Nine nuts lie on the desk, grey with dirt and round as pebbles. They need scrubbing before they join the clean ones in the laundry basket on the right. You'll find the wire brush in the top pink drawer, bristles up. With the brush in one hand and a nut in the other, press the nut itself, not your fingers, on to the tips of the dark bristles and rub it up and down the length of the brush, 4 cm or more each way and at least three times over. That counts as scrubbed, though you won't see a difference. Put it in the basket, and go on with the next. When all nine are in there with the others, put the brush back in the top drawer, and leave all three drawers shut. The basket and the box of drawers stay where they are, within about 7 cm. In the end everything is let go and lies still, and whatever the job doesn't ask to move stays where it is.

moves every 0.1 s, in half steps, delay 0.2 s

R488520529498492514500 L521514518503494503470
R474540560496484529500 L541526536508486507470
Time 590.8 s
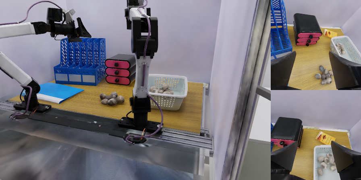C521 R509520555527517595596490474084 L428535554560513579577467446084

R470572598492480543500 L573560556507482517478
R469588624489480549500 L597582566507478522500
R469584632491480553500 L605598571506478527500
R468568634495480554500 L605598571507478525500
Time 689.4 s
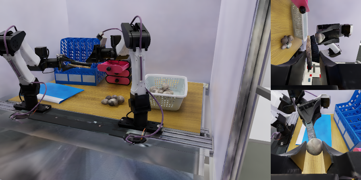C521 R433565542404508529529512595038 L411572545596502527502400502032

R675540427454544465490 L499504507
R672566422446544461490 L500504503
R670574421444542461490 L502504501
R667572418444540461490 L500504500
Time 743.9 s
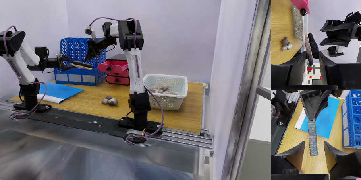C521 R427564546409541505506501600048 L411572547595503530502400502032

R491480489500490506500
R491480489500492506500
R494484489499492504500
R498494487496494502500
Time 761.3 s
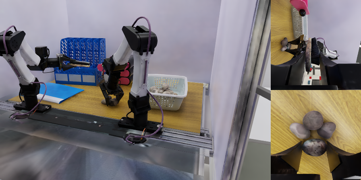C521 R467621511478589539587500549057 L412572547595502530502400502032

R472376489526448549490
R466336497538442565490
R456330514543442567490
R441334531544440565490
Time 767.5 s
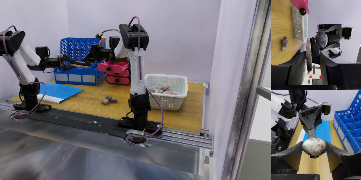C521 R428564544404498527526507596057 L412572546596503529502400502033

R445524499492484493490
R443526492494484495490 L503502497
R444528488494484495490 L504502495
R445528487494484495490 L502504494
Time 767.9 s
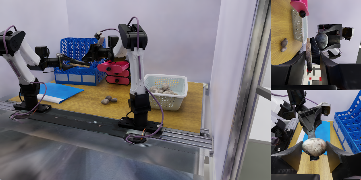C521 R424563546403498524524507597057 L411572548595502531502400502033

R445528489494484495490 L501504496
R448528489494484495490 L500504497
R450528491494486495490 L501504496
R501542480488494492490 L501504496
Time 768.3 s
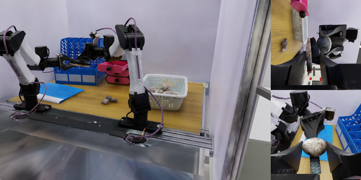C521 R416561546402496519519505598057 L411572548595502531502400502033

R551554473482504487490 L501504496
R583562469479510487490 L501504496
R600566468475514486490
R601566482475516486490 L495502506
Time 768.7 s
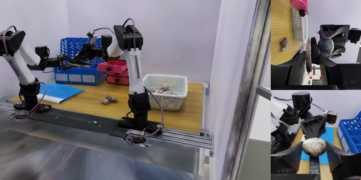C521 R415561545402495518518504598057 L412572547596502529502400501033

R590562485476514487490 L495500506
R533548489482502490490 L496500505
R481536494487492491490 L496500505
R453528493490486494490
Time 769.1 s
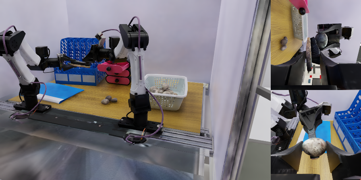C521 R427564544404498527526507596057 L412572546596503528502400502033

R444526497492484493490
R444526491492482493490 L503502497
R444528488492482493490 L504502495
R445528489494484495490 L504502495
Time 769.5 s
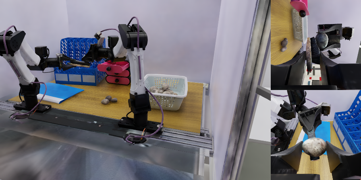C521 R424563546403498525524507597057 L411572547595502531502400502033

R448528489494484495490 L503502497
R448528489494486495490 L503502497
R450526488494484495490 L503502497
R471532488492490493490 L503502497
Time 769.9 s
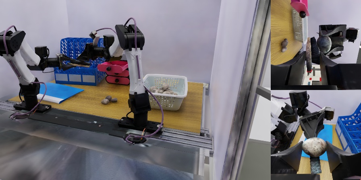C521 R416562546402497520520505598057 L411572548595502532502400502033

R495538488491494492490 L503502497
R505540488489496491490
R505540486489494491490
R505538486489494491490
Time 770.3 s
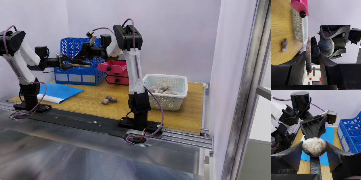C521 R412561547402496517517504598057 L411572548595502532502400502033

R505540486489494491490
R503540487489496491490
R503540487489496491490
R503538487489496491490
R503538487488496492490
R504536490488496492490
R504532490490498494490
R502530491490498494490 L499494502
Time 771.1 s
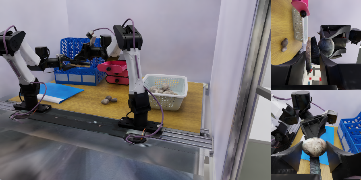C521 R413562546401497517516504599057 L412572547595503531502400503033

R502528491490498494490 L499494502
R518508489493500496490 L499494502
R532488488497504497490 L499494502
R556478485498508499490 L497494503
R574470488500514500490 L496494507
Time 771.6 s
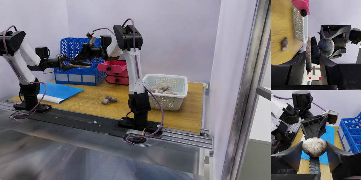C521 R413562545401497516516504599057 L412573546596503529502400503033

R595472495500518500490 L495496512503494500490
R601472500502522501490 L495496512502494501490
R611446501506528500490 L496498510
R619420498508532499490 L498500509
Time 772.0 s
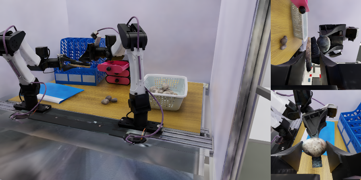C521 R421562542402500520520507598057 L412572545596502527502400502033

R644446485492540485490 L499500507
R663480472474546472490 L499506504
R673520466458550463490 L499508502
R675550464448552460490 L500508500
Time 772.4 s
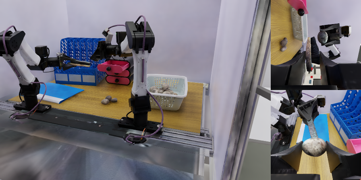C521 R442559540407508536536513592057 L412571547596502529502400500033

R673562466445554457490 L500506500
R674552469447552457490
R674528474454552455490
R677516477459552453490
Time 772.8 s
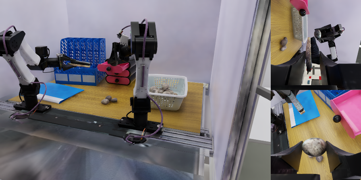C521 R469568534423538551563528573057 L412572547595503530502400503033

R679518481460552452490
R682528484458552450490
R687538493456554451490
R691538500460556449490
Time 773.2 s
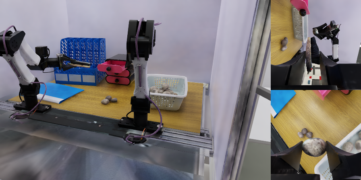C521 R495574529448566555585529545057 L412572547595503530503400502033

R678548515467556450490
R663562526477556451490
R619584535487548457490
R587600544495542464490
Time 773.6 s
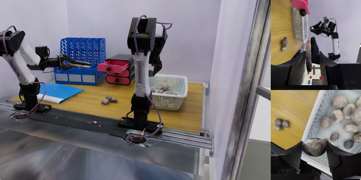C521 R520584526477587543597519514057 L412572547595503530503400502033

R554608539499534470490
R538602541503528476490
R524574540506520481490
R518548540509514484490
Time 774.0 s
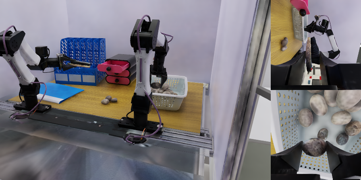C521 R529603523494595530600507497057 L412572547595503530503400502033

R520518544513512488490
R520504544515508489490
R519504536514508491490
R518502531511508491490
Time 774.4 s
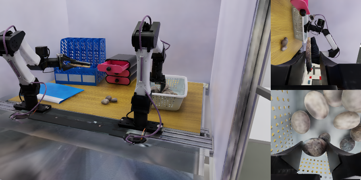C521 R529611523498596528600504493057 L412572547595503530503400502033

R518502529509508492490
R518502529509506492490
R517502526509506492490
R516502522507504492490
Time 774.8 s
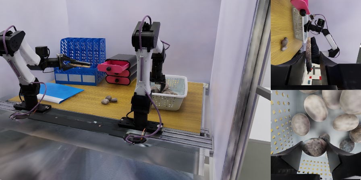C521 R529612525499596529600503492057 L412572547595503530503400502033

R512500511502502494490
R506500502
R506500500
hold
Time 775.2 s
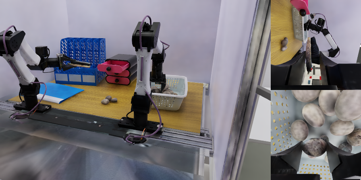C521 R530612528502594533600501490057 L412572547595503530503400502033

hold
hold
R503498500500500500514
R503498500500500500514
R503498500500500500513
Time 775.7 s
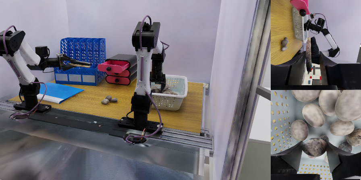C521 R530612528502595533600501491057 L412572547595503530503400502033

R500494503
R499494504
R499494504
R499494504
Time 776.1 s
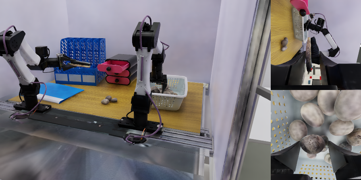C521 R531613527503595531600500490069 L412572547595503530503400502033

R490464494505468504500
R479436482506438505500
R476390485516412506500
R474346493530398505500
R465332507541394504500
R452346503544394501500
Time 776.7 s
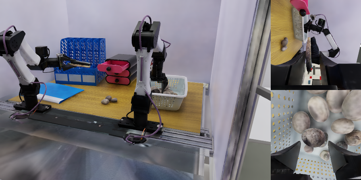C521 R530607525494595531599501514069 L412572547595503530503400502033

R416394493540396500491
R390430486537396500491
R360462478537398500493
R338482473536396502500
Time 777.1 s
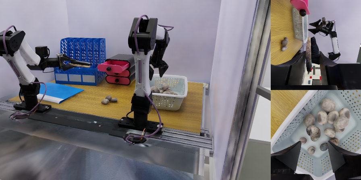C521 R528588528481588543586493551067 L412572547595503530503400502033

R329500467533400502500
R334500477536406502500
R336512484534426503500
R336522487532444506500
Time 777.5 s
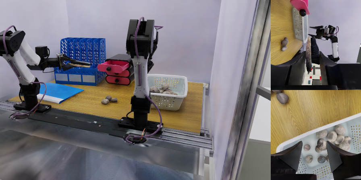C521 R508585524462583541552482583060 L412572547595503530503400502033

R350536486522468508500
R369542486515486510500
R407538485506496508500
R434530482503498505500
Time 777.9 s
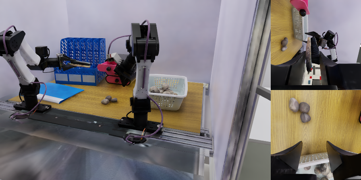C521 R481593518448579532517473595060 L412572547595503530503400502033

R464510492503502505500
R482500500505502504500
R492494503505504504500
R492492501
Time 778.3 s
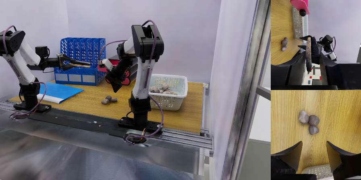C521 R471599514446579530513473595060 L412572547595503530502400502033

R491494498
R491494495
R491494495
R494494498
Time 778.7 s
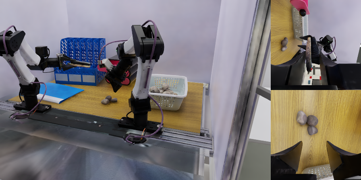C521 R471599515447578532515472595060 L412572547595503530502400502033

R497494500
hold
hold
hold
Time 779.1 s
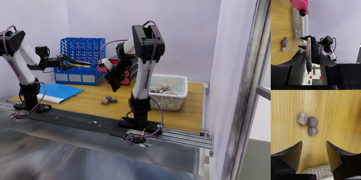C521 R470599515446577533516471594060 L412572547595503530502400502033

R489530509488492495494
R481560518477488490494
R477590523465484485500
R475592529462480486500
R478570526472480489500
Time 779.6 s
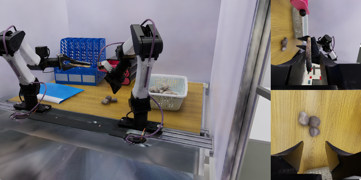C521 R470605515448582525514479597055 L412572547595503530502400502033

R479552521477482493500
R485538508481486497500
R487528502483488498500
R491518498487490499500
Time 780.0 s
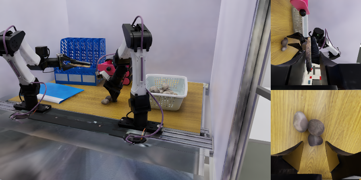C521 R468618519454588509507494600055 L412572547595503530502400502033

R491510498489492501500
R490504496492492501500
R491502495493492502500
R492502493493494502500
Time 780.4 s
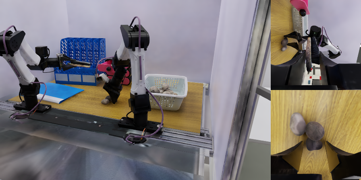C521 R467621520455589504505498600055 L412572547595503530502400502033

R492502493493494502500
R492502493493494502500
R494502495493494502500
R495502493493494502500
R497502495494496500500
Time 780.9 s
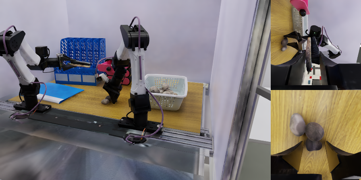C521 R467622520455589504505498600055 L412572547595503530502400502033

R498502493
R500502494
R501502496
R501502496
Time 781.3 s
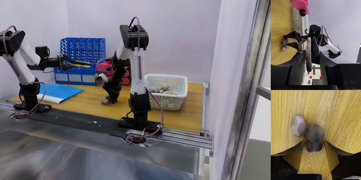C521 R466622520454589501502500600055 L412572547595503530502400502033

R501502496
R503502497497500500460
R503502497497500500460
R503502497498500499460
R503502497500502500462
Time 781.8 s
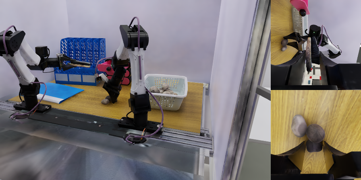C521 R466622520454589501502500600041 L412572547595503530502400502033

R501502498500502500462
R501502498500502500462
R492460485494502522490
R483418474490504542490
R472358483493508566490
R468308506504514581490
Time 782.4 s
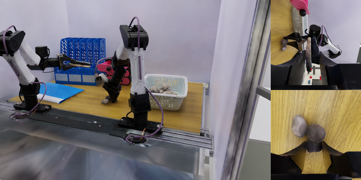C521 R466621519452588499502503600038 L412572547595503530502400502033

R451282544516518585490
R434278570520518587490
R418284582520516584490
R414288589520516581490
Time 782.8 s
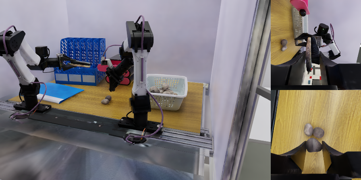C521 R463599520426567504509505599038 L412572547595503530502400502033

R416280594524518582490
R419264596530518582490
R412276585534516577490
R404292573536514574490
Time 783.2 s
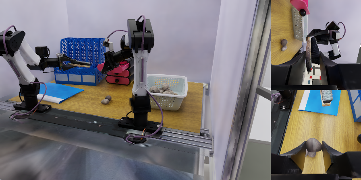C521 R452576532409538515519507598038 L412572547595503530502400502033

R390360553531510556490
R381426542523510541490
R388482537513512527490
R404504533510514519490
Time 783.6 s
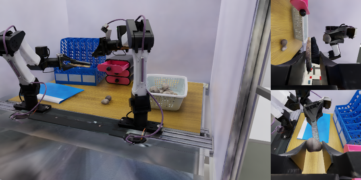C521 R437555540402509520521504598038 L412572547595503530502400502033

R437496530511514515490
R456486526512512513490
R479474524514512512490
R490464523515512510490
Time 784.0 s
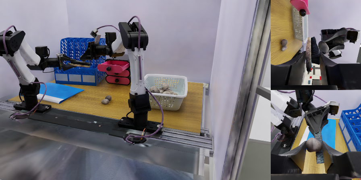C521 R421562541402505518518508598038 L412572547595503530502400502033

R496462520515512510490
R497462519515512510490
R497464519515512510490
R499464520513510509490
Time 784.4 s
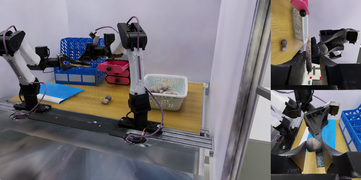C521 R420563542402504519519508598038 L412572547595503530503400502033

R500468516512510508490
R501474511510506506490
R501480508509504505490
R500484503506502502490
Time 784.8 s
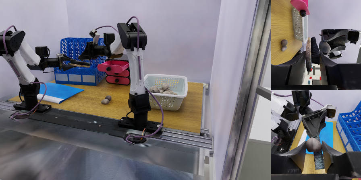C521 R419560543403501522522506597038 L412572547595503530503400502033

R500490500
R500494497
R500496497
R500496497
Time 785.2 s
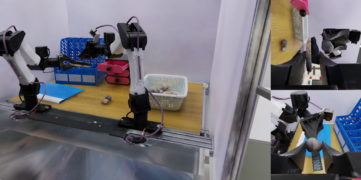C521 R419559545403499524524503597038 L412572547595503530503400502033

R500496497
R500496497
R500496497
R501496498
R501496498
R501496498
R501494498
R501494498
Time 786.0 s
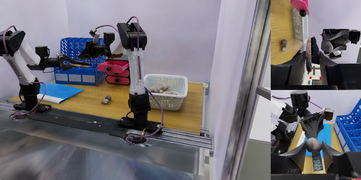C521 R419559544403500524524504597038 L412572547595503530503400502033

R501492498
R501494498
R501492498
R501494498
hold
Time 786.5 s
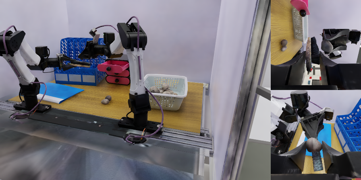C521 R419559544403500524524504597038 L412572547595503530503400502033

hold
hold
hold
R495522506497498497490
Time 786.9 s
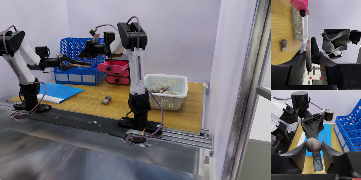C521 R419558544403499524524504597038 L412572547595503530503400502033

R491542511493498496490
R481558510488496495490
R471574509485494492490
R469580508484494491490
R473574503485494492490
R511560494487502494490
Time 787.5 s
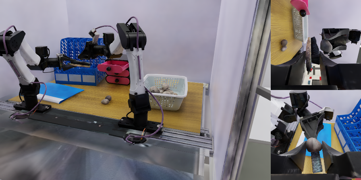C521 R418561545403501523523505597038 L412572547595503530503400502033

R542564486484506491490
R567568484481512491490
R587574480478516489490
R593574491477518490490
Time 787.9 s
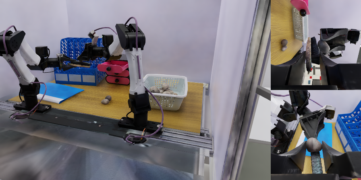C521 R418562544403501523523505597038 L412572547596503529503400502033

R585572494477518490490 L497498503
R528558498483506493490 L497498503
R476544503487496494490 L497498503
R451538505488490495490
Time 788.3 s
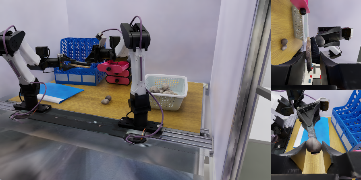C521 R430565543405503531531507595038 L412572546596503528503400502033

R442536508490488496490
R444540504490488496490
R448542505490490496490
R448542505491490495490
